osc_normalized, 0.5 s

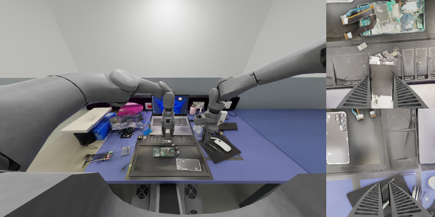R 193 -254 64, -1 0 -100, 100 -4 -1, 16. L 283 -9 21, -1 0 -100, 8 100 0, 48. Base. Camera -237 26 573, 86 0 -51, 0 -100 0

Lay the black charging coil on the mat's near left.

[0.000, 0.002, 0.005, 0.000, 0.000, 0.000, 0.73, 0.014, 0.006, 0.000, 0.008, -0.004, 0.012, 0.24, 0.000, 0.000, 0.000]
